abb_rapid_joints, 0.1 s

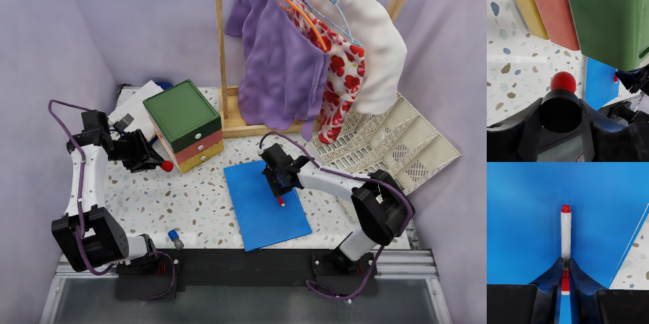R joints 41 92 52 -30 5 14, 236 -103 38, 32 17 -93, 44 -90 -1, 8. L joints 18 76 66 -60 35 -9, 270 283 188, 44 -47 -77, 21 -78 59, 38. Camera -167 11 968, 49 0 -87, 0 -100 0
T_ROB_R: MoveAbsJ [41.1,91.7,52.2,-29.6,5.2,14.2], vmax, fine, tool0;
T_ROB_R: g_MoveTo 8.4;
T_ROB_L: MoveAbsJ [17.6,76.3,66.0,-59.7,35.3,-9.5], vmax, fine, tool0;
T_ROB_L: g_MoveTo 38.5;

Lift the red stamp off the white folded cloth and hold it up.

T_ROB_R: MoveAbsJ [41.2,92.9,51.1,-28.4,5.7,14.5], vmax, fine, tool0;
T_ROB_R: g_MoveTo 0.0;
T_ROB_L: MoveAbsJ [13.8,70.4,62.2,-57.1,42.1,-16.4], vmax, fine, tool0;
T_ROB_L: g_MoveTo 0.0;
